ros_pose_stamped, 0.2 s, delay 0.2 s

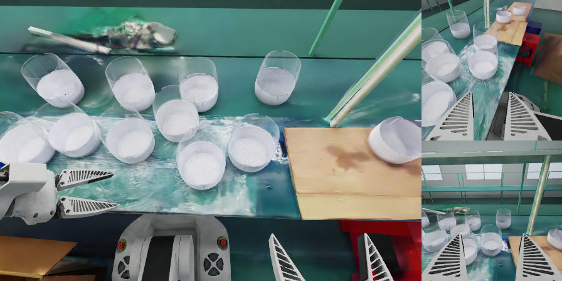R 121 -343 414, 94 -2 -35, -2 -100 -2, 119. L 255 59 230, 23 -64 -73, -94 -34 1, 73. Base. Camera 117 -190 747, 46 -1 -89, -3 -100 -1
right_pose: {position: {x: 0.1213, y: -0.3426, z: 0.4136}, orientation: {x: -0.822, y: 0.015, z: -0.569, w: 0.000}}
right_gripper: {position: 0.1187}
left_pose: {position: {x: 0.2551, y: 0.0591, z: 0.2305}, orientation: {x: 0.761, y: -0.534, z: 0.298, w: 0.214}}
left_gripper: {position: 0.0728}
base: {forward: 0.0000, left: 0.0000, turn_left: 0.000}

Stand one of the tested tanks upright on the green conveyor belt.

right_pose: {position: {x: 0.1212, y: -0.3425, z: 0.4137}, orientation: {x: -0.822, y: 0.015, z: -0.569, w: 0.000}}
left_pose: {position: {x: 0.2552, y: 0.0593, z: 0.2304}, orientation: {x: 0.762, y: -0.534, z: 0.298, w: 0.213}}
left_gripper: {position: 0.0726}
base: {forward: 0.0195, left: 0.0041, turn_left: 0.000}
